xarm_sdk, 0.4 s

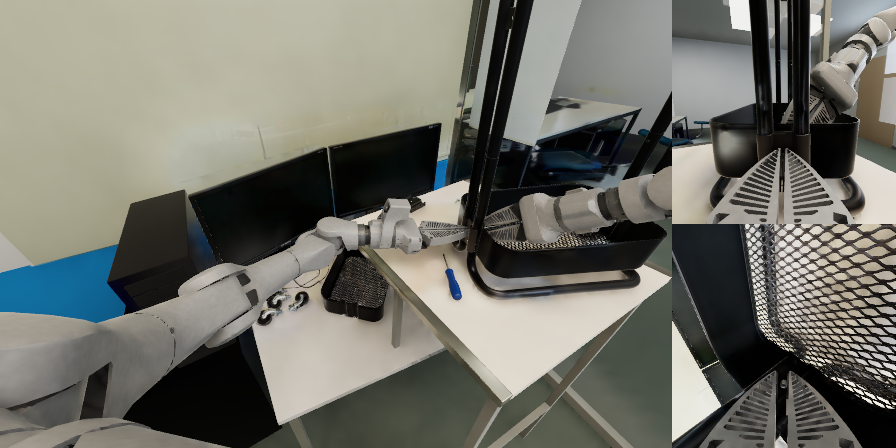R 646 -175 109, 49 61 -62, -70 -15 -70, 12. L 641 -129 105, 22 -97 -7, -98 -22 0, 3. Base. Head 13 36. Camera 46 35 548, 79 22 -58, 20 -98 -9
right.set_servo_cartesian([645.7, -174.8, 109.0, -131.8, 20.8, -56.4])
right.set_gripper_position(87)
left.set_servo_cartesian([641.4, -129.5, 104.9, -176.4, -85.8, -80.9])
left.set_gripper_position(20)
base.move(0.0, 0.0, 0.0)
head.move(12.7, 36.3)

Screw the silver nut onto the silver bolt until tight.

right.set_servo_cartesian([645.3, -175.1, 107.5, -131.9, 20.7, -56.5])
right.set_gripper_position(84)
left.set_servo_cartesian([641.4, -129.4, 104.9, -177.0, -85.9, -80.4])
left.set_gripper_position(22)
base.move(-0.1, 0.0, 0.0)
head.move(12.8, 36.3)
